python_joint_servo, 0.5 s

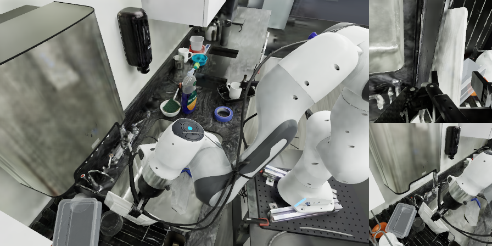R joints 8 7 13 -129 -1 164 30, 603 239 229, 44 19 -88, 9 96 25, 49. Camera 422 471 867, 9 -68 -73, -99 -14 0
arm.servo_j([0.141, 0.116, 0.235, -2.258, -0.022, 2.859, 0.524])
arm.gripper.move(0.049)

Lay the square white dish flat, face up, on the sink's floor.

arm.servo_j([0.144, 0.148, 0.231, -2.251, -0.050, 2.905, 0.546])
